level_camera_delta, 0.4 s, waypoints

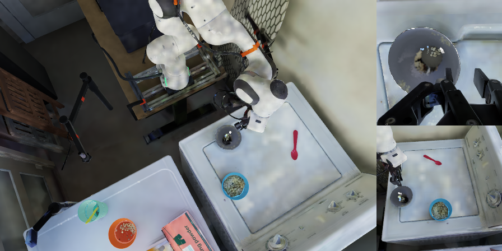R 242 1055 319, -16 98 -9, 87 18 46, 35. Camera 1158, 0 95 30, 100 0 0

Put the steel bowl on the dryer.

R494545494500500500499
